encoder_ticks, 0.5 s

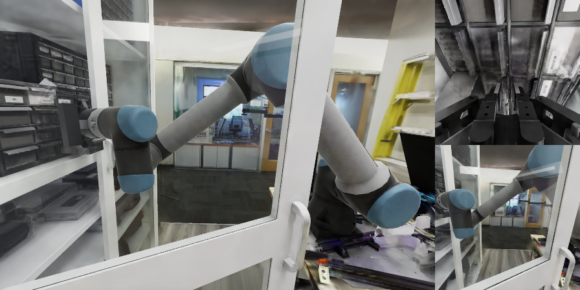R joints -174 -46 85 -213 -121 -87, 818 90 103, 90 -42 -9, 8 -4 100, 16. Camera 383 581 166, 3 -98 -20, -100 -5 5
65,1522,3010,-373,676,1058,16

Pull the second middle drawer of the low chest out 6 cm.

64,1534,2993,-366,677,1058,16
